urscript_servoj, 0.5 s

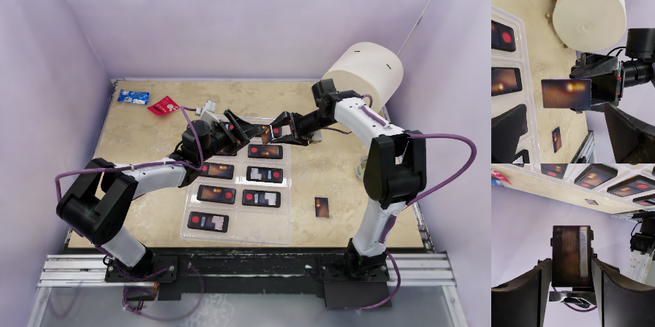R joints 11 111 87 -51 -46 93, 372 -80 167, 3 74 -67, -96 -16 -22, 43. L joints -33 95 45 39 12 -65, 362 -10 182, 69 -70 -19, -15 -40 91, 86. Camera -111 11 859, 48 -1 -88, 0 -100 1
servoj([0.1952, 1.9380, 1.5114, -0.8828, -0.8015, 1.6148]) # right
rq_move(128) # right
servoj([-0.5762, 1.6558, 0.7880, 0.6820, 0.2108, -1.1285]) # left
rq_move(3) # left

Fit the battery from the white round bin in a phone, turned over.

servoj([0.2005, 1.9316, 1.5213, -0.8825, -0.8255, 1.6188]) # right
rq_move(167) # right
servoj([-0.5762, 1.6558, 0.7880, 0.6782, 0.2108, -1.1286]) # left
rq_move(1) # left
